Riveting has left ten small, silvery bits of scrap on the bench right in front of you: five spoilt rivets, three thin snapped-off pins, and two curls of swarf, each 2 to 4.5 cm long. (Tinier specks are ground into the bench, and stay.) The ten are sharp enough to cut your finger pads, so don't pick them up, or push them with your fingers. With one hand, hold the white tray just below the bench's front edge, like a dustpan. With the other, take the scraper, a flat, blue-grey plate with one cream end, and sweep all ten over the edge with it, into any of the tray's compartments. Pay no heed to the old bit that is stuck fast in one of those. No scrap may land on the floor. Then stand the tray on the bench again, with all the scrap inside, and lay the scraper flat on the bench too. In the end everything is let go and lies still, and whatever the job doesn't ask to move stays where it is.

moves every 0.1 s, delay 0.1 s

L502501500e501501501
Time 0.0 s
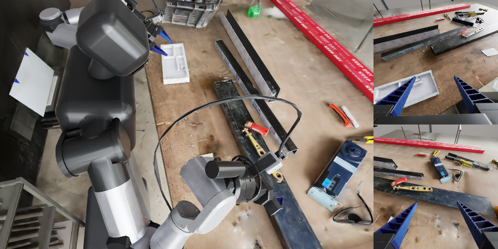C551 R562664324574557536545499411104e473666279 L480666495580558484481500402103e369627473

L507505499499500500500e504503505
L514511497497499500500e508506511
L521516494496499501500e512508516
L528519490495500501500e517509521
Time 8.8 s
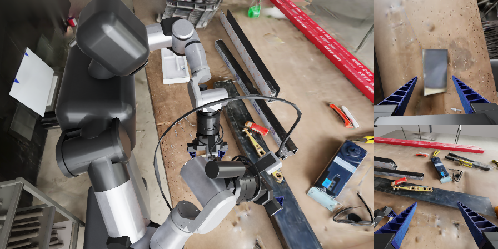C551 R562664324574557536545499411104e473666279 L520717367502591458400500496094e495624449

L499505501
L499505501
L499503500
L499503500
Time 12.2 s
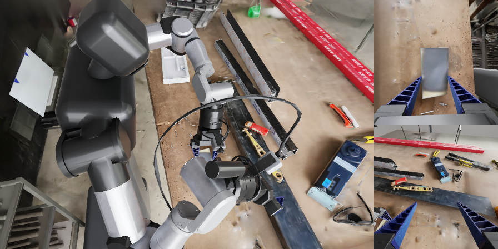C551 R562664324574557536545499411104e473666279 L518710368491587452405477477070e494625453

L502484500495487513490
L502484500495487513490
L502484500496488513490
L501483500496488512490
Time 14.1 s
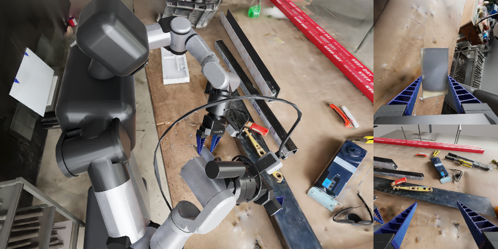C551 R563664324575556536544498410104e472666278 L517698368480575437430444455070e492628458

R510498488497503496500e493496493
R514497484496503494500e491495491
R516497480495503492500e488494489
R517496477494504491500e486492488
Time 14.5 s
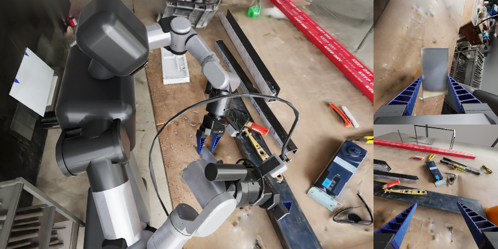C551 R569662318581550530540489409104e469663275 L517698368480575437430444455070e492628458

R517495476492504490500e485489487
R518493475490503489500e485487486
R517493475489501488500e484485486
R515492477488500488500e483484486
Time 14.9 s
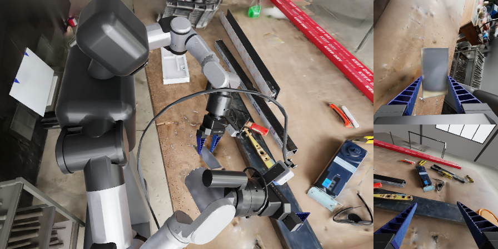C551 R576658308590538521533471410104e463658270 L517698368480575437430444455070e492627458

R513492480486499488500e484482486
R512490484484496487500e485479486
R508492489483494487500e485478487
R505495495483492488500e486477488
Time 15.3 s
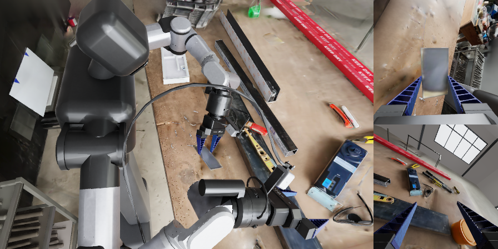C551 R581652302595524518529446421104e457650264 L517698368480575437430444455070e492627458

R501498504482489489500e488476489
R497502510481487490500e489475490
R492508516481485491500e491474492
R487514522482483493500e493474493
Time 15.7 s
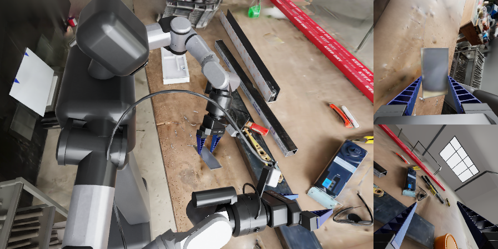C551 R581651306594514532530422445104e453640260 L517698368480575437430444455070e492627458

R481520527483481495500e495474494
R475525530483479496500e497474496
R469531530484477498500e498475497
R463536530486477500500e500477498
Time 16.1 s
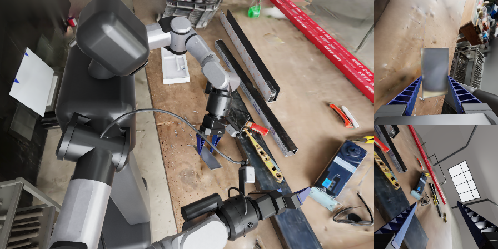C551 R571659320581518556537410476104e451630258 L517698368480575437430444455070e492627458

R459537527488477502500e502477499
R454537526490477504500e504479500
R451537521490478504500e504481500
R449535518492479505500e504484501
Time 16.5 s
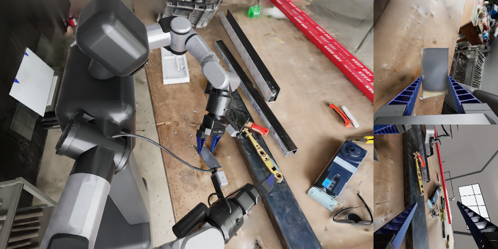C551 R552674331558530576542409504104e452622258 L517698368480575437430444455070e492627458

R450532514494480506500e505486501
R452528510495483507500e506487501
R456524506496485506500e505489502
R461518504497487505500e505492501
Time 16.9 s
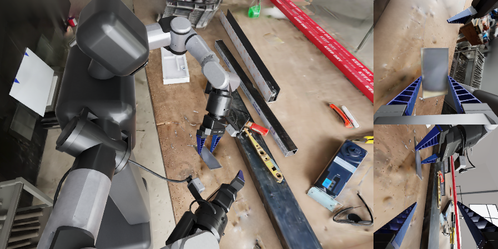C551 R532685336533540585546414522104e454617258 L517698368480575437430444455070e492627458

R468515501498489505500e504493501
R477510501498492503500e504495501
R487506500499496502500e502497501
R494502500e501499500
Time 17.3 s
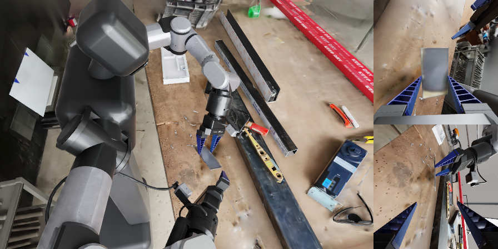C551 R522689337522543588547417529104e455614259 L517698368480575437430444455070e492627458

hold
hold
hold
hold
R499504512502496501481
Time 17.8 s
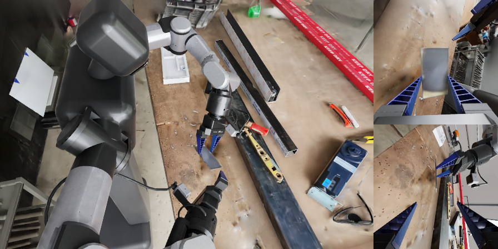C551 R522689337521543588548417529104e456615259 L517698368480575437430444455070e492627458

R499505515503495501481
R499505520504492502489
R499504516503494502500
R501500509502497500500
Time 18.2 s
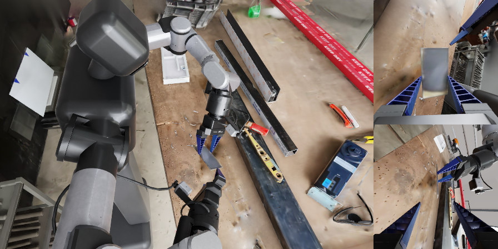C551 R521692344512540591547417530085e461621259 L517698368480575437430444455070e492627458

R499504517504494502480
R498508529506490504480
R501504523505493502489
R501503519503495501479
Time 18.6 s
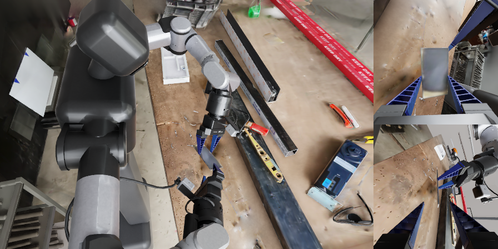C551 R520694351502534594547417530066e465631261 L517698368480575437430444455070e492627458

R499505520503494502480
R499504521504494502489
R501503514503497501500
R500502511501499500479
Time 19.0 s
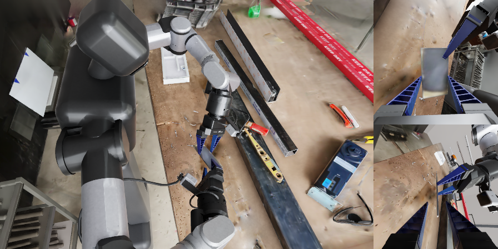C551 R519696358495531595547417530047e469638263 L517698368480575437430444455070e492627458

R500503511500499500479
R499502511501499500488
R500501509
R500501507
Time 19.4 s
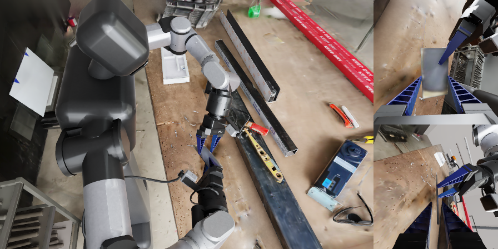C551 R519697362493530595547417530027e470641264 L517698368480575437430444455070e492627458

R500501507
R499501507
R499500507
R499500506
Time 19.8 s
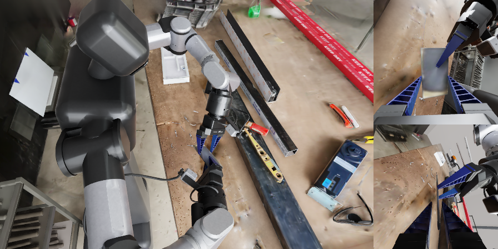C551 R519698364494530595547417530027e471642265 L517698368480575437430444455070e492627458

R500500504500500500474
R500499503500500500474
R500498502500500500487
hold
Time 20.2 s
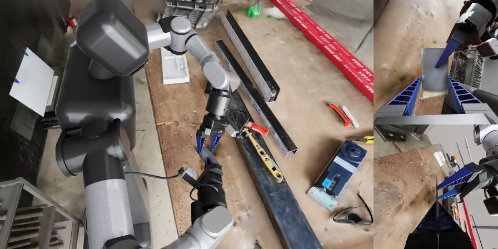C551 R519698364494531595547417530004e471643265 L517698368480575438430444455070e492627459

hold
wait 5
L500500500500499500518
L500500500500499500518
L500500500500500500516
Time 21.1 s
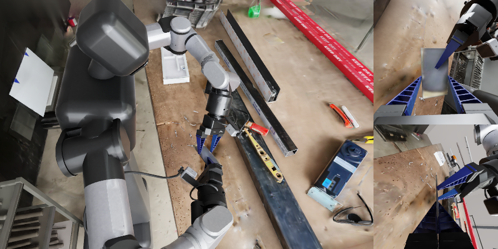C551 R519697365494531595547417530004e471642265 L518698368481575437431444454078e492627459

L498501501
hold
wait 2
L500496504
L500492509
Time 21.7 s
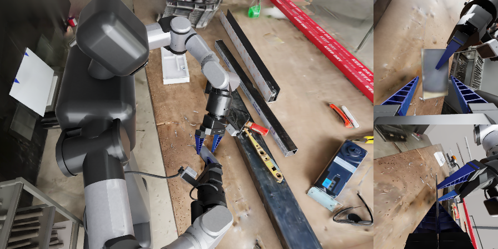C551 R519697365494531595547417530004e471642265 L517698369480575437431444454087e492627459

L502492509
L501491508
L500490509
L501491508
